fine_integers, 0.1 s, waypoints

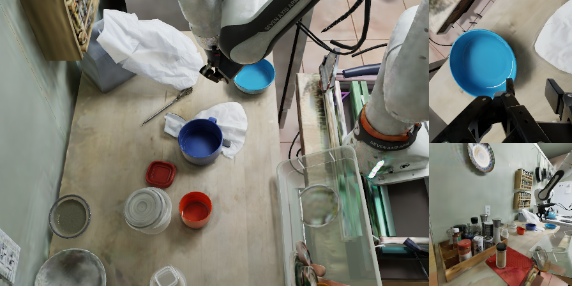R 342 -161 108, -22 -16 -96, 69 67 -27, 40. Camera 375 600 1012, 1 -53 -85, -100 -1 0
34246,-16067,10772,-11703,-27383,3547,4033

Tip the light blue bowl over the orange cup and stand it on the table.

33652,-16871,9372,-12584,-27210,3714,4030
